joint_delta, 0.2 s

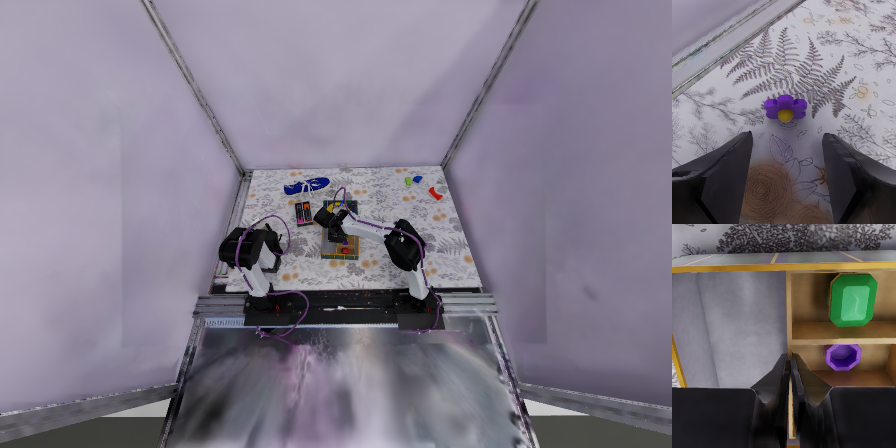R joints 54 118 90 -48 20 55, 276 22 52, 41 -1 -91, -5 -100 -1, 3. L joints -6 103 10 75 -46 -13, 316 393 36, 73 66 -21, 67 -74 0, 49. Camera -169 10 958, 50 2 -86, 0 -100 -2

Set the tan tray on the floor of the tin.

R502488466526498501497 L500500500500500500501
